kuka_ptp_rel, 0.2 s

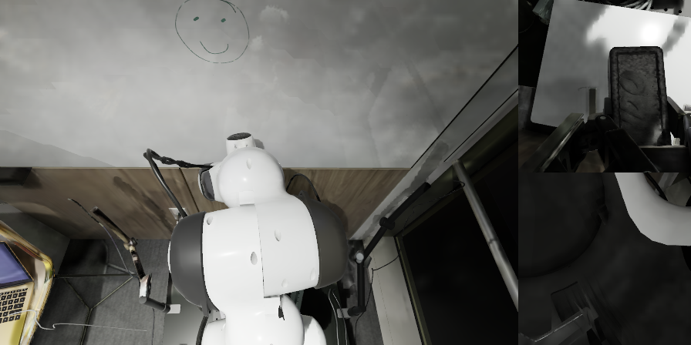R joints 2 4 3 -143 -7 121 -3, 349 10 151, -42 -11 -90, -22 98 -2, 51. Camera -2 6 1054, 54 -1 -84, -2 -100 0

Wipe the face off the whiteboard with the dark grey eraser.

PTP_REL {A1 1.37, A2 -10.11, A3 0.53, A4 -1.66, A5 1.47, A6 1.45, A7 1.52}
GRIP(10.7)
